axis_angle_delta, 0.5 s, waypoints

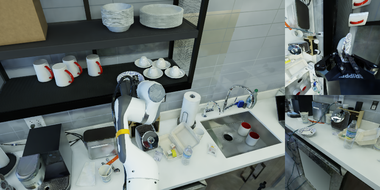R 742 -149 683, 86 7 -51, 51 5 86, 19. Camera -65 18 1287, 75 -20 -63, -26 -97 0

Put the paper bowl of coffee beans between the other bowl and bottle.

position: -14.1 -3.1 0.5; rotation: 0.07 0.22 0.97 2.4; gripper: 1.9
